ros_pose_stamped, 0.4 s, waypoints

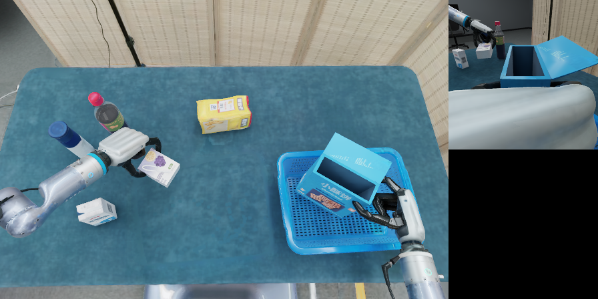R 375 -319 213, 53 84 -8, 84 -54 -2, 52, tips -14 90 122, -28 133 141, -30 78 90, -45 81 82, -56 79 62. L 461 188 133, -23 -51 -83, 89 -45 3, 60, tips 12 85 126, 28 135 141, 27 77 85, 41 83 72, 57 79 64. Camera 229 -7 838, 36 0 -93, 2 -100 1
right_pose: {position: {x: 0.3747, y: -0.3185, z: 0.2134}, orientation: {x: -0.649, y: -0.347, z: -0.589, w: 0.334}}
right_gripper: {position: 0.0518}
right_thumb: {thumb_x: -0.0140, thumb_y: 0.0897, thumb_z: 0.1220}
right_index: {index_x: -0.0276, index_y: 0.1326, index_z: 0.1413}
right_middle: {middle_x: -0.0300, middle_y: 0.0775, middle_z: 0.0905}
right_ring: {ring_x: -0.0454, ring_y: 0.0808, ring_z: 0.0821}
right_little: {little_x: -0.0561, little_y: 0.0788, little_z: 0.0617}
left_pose: {position: {x: 0.4608, y: 0.1878, z: 0.1331}, orientation: {x: 0.816, y: 0.497, z: -0.245, w: 0.166}}
left_gripper: {position: 0.0602}
left_thumb: {thumb_x: 0.0116, thumb_y: 0.0850, thumb_z: 0.1264}
left_index: {index_x: 0.0284, index_y: 0.1355, index_z: 0.1413}
left_middle: {middle_x: 0.0274, middle_y: 0.0775, middle_z: 0.0851}
left_ring: {ring_x: 0.0415, ring_y: 0.0827, ring_z: 0.0721}
left_little: {little_x: 0.0575, little_y: 0.0790, little_z: 0.0638}

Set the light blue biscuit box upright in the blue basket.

right_pose: {position: {x: 0.3731, y: -0.2976, z: 0.2716}, orientation: {x: -0.642, y: -0.369, z: -0.539, w: 0.401}}
right_gripper: {position: 0.0033}
right_thumb: {thumb_x: -0.0142, thumb_y: 0.0894, thumb_z: 0.1224}
left_pose: {position: {x: 0.4606, y: 0.1876, z: 0.1332}, orientation: {x: 0.816, y: 0.497, z: -0.245, w: 0.166}}
left_gripper: {position: 0.0142}
left_thumb: {thumb_x: 0.0116, thumb_y: 0.0849, thumb_z: 0.1266}
left_index: {index_x: 0.0284, index_y: 0.1354, index_z: 0.1413}
